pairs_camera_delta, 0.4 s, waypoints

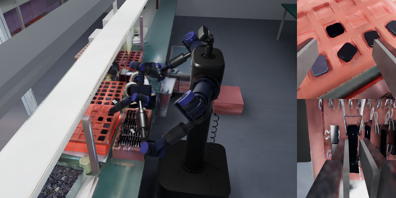R -59 50 2047, -3 92 39, -99 -7 11, 10. L -268 82 1920, -59 30 75, 60 -47 66, 53. Camera 1277, 0 -83 -56

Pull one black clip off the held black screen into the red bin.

R: position x=+6 y=-34 z=+11 rotation rx=-35.4 ry=-2.1 rz=+4.3 grip=-10 | L: position x=+94 y=-30 z=-16 rotation rx=+3.8 ry=+21.7 rz=+18.2 grip=-5
